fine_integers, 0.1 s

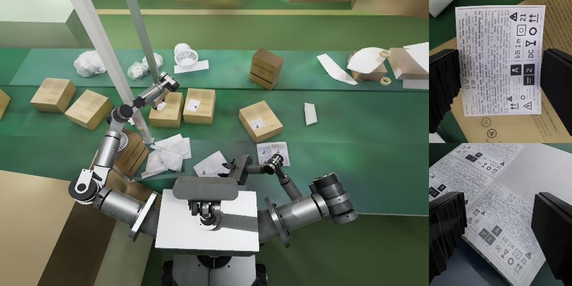R 268 -46 78, 25 66 -71, 94 -34 1, 51. L 651 343 143, 19 32 -93, 87 -49 1, 60. Camera -190 -36 1198, 48 3 -87, 4 -100 -2
26835,-4554,7767,-20913,-14727,-8776,5062,65112,34296,14281,-25161,-14708,-4970,5982

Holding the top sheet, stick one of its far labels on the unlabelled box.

26822,-4552,7757,-20914,-14726,-8775,5080,65107,34280,14278,-25164,-14703,-4968,5494
